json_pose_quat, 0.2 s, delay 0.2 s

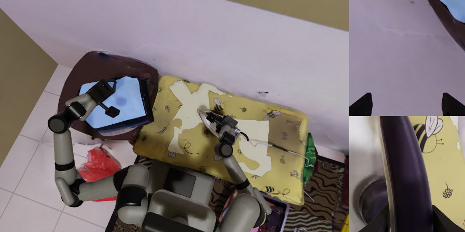R 461 -101 157, 52 11 -85, 84 -27 47, 32. L 368 432 419, 79 -3 -61, -46 64 -62, 57. Camera 119 58 1181, 27 9 -96, 33 -94 0
{"right": {"position": [0.461, -0.101, 0.157], "rotation": [0.121, 0.759, 0.590, 0.246], "gripper": 0.032}, "left": {"position": [0.368, 0.432, 0.419], "rotation": [0.394, -0.375, 0.816, -0.198], "gripper": 0.057}}

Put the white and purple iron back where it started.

{"right": {"position": [0.466, -0.155, 0.166], "rotation": [0.141, 0.784, 0.551, 0.248], "gripper": 0.000}, "left": {"position": [0.387, 0.464, 0.412], "rotation": [0.380, -0.434, 0.782, -0.233], "gripper": 0.050}}
